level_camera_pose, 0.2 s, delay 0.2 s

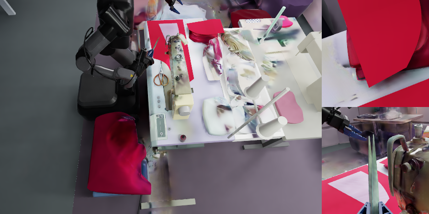R -46 927 879, 47 5 88, 88 7 -47, 7. L 174 982 1404, 77 62 -14, -25 10 -96, 101. Camera 1175, 1 90 44, 100 -1 0
R489732470547505588588507453007 L544745601577562486475510404101

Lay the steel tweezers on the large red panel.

R498716495508511599598480494000 L542739602587546484460548421087
